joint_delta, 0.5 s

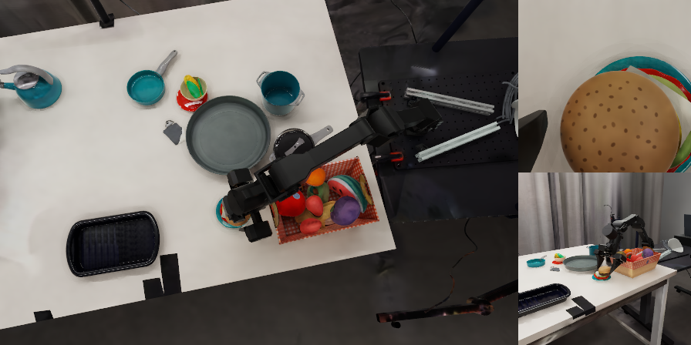R joints 25 143 132 -47 3 9, 558 246 57, 51 17 -85, 27 -96 -3, 86. Camera 505 374 954, -1 -26 -97, -100 7 0

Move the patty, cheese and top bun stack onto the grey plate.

R500514514493497497500
